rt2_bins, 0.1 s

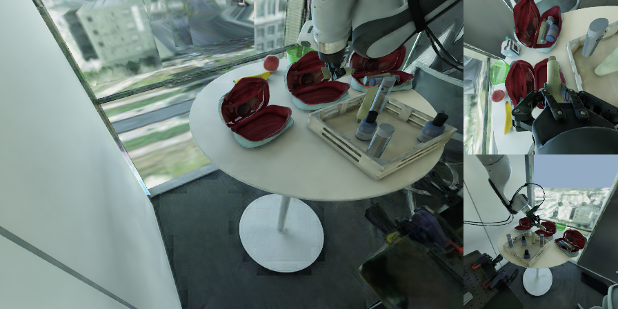R 678 -44 141, 30 -53 -79, -89 14 -44, 38. Camera 146 562 500, 67 -26 -70, -43 -90 -8

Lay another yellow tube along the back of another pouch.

0 133 128 121 121 129 130 255
